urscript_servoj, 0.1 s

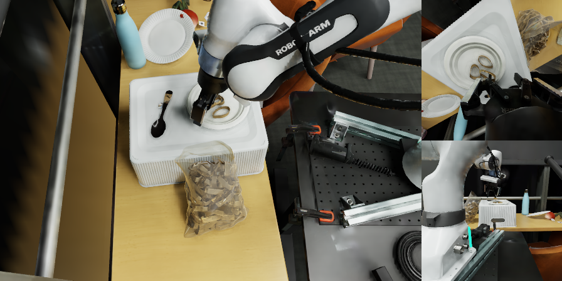R joints 3 18 -11 -122 24 149 -5, 617 -64 201, 20 13 -97, 34 92 20, 68. Camera 568 359 879, 3 -45 -89, -100 -6 -1
servoj([0.0534, 0.3112, -0.1914, -2.1212, 0.4107, 2.5991, -0.0937])
rq_move(59)

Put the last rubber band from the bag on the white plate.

servoj([0.0881, 0.4615, -0.2332, -1.9160, 0.2899, 2.3946, 0.0517])
